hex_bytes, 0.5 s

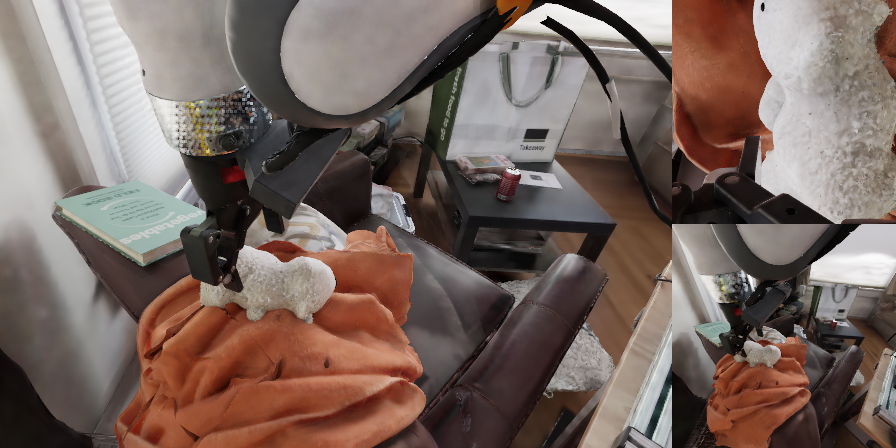R -74 299 339, 10 98 15, -38 18 -91, 89. Camera 784, 3 59 81, 100 -6 0

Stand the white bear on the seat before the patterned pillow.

7FC7FC9898048037F8000
